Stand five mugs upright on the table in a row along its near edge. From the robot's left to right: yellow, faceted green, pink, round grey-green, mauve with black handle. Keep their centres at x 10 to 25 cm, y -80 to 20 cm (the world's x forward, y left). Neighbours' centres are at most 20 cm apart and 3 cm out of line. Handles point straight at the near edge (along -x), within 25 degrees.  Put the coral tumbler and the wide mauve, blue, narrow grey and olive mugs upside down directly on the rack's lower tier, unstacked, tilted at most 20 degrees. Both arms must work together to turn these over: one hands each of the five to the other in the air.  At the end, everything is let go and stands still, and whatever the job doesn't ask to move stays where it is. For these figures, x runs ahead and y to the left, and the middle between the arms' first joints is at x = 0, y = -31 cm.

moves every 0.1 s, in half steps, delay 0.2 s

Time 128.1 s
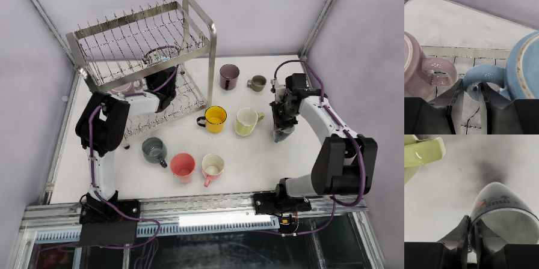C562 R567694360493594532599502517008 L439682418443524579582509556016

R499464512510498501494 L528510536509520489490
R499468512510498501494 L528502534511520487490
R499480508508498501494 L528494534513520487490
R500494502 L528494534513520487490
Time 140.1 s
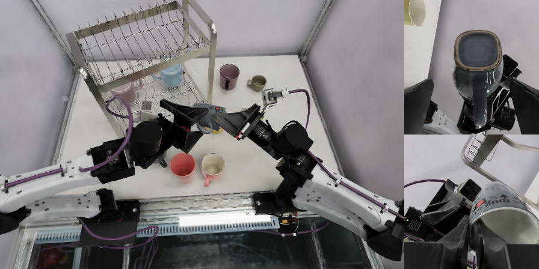C562 R505628333422475557508587549008 L496638337560523576515403518089

R500496498 L516482529503502492500
L513482521502502494500
L511482511
L508484507
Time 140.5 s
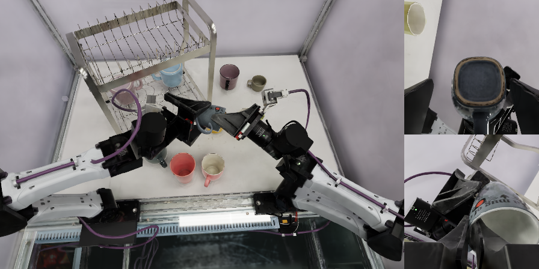C562 R505628332422475557508587549008 L498639343560524576515403518089

L508484505502500496460
L506486504502500496460
L506486504502500496464
R502496502 L506494502500500498482
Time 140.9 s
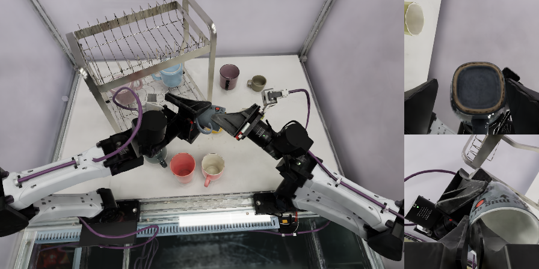C562 R505628332421475556508587549008 L498638344561523576514403518070

R502496502 L506494502500500498482
R502496502 L506494502500500498482
R502496502 L506494502
R502496502 L506494502
R502496500 L504494502
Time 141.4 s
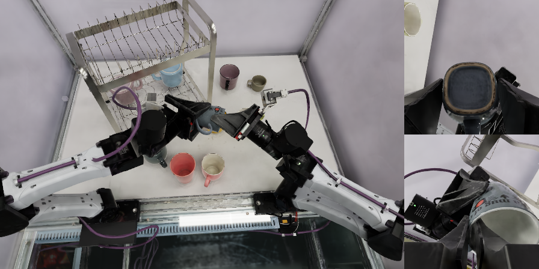C562 R505629332421475556508587549008 L498638344561522576513402518062

R500496498 L504496500
R500496498
R500496498
R500496498
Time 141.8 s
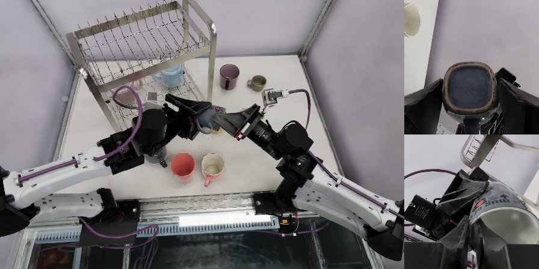C562 R505628333422475557508587549008 L499637344560522577514402517062

R500494496
R500496498
R500496498
hold
R500496498
hold
hold
R500496498
R500496498
R500498498
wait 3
R498500498500498500528
R498500496500498500528 L500498500
R502508494498496498524 L498498500
R504530496491498489500 L496498498
R517540493489496487500 L492504499503498508490
